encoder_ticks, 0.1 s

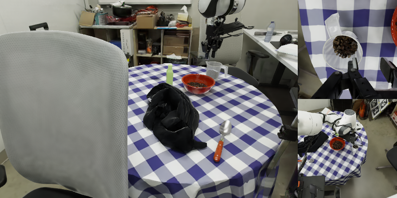R joints -37 61 -14 -71 11 134 -18, 504 -564 137, -2 -8 -100, 55 83 -8, 42. Camera 401 402 439, 37 -77 -52, -90 -43 -1
1624,2746,1885,1237,2177,3569,1847,42

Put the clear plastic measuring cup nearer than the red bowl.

1625,2788,1876,1295,2167,3542,1861,42
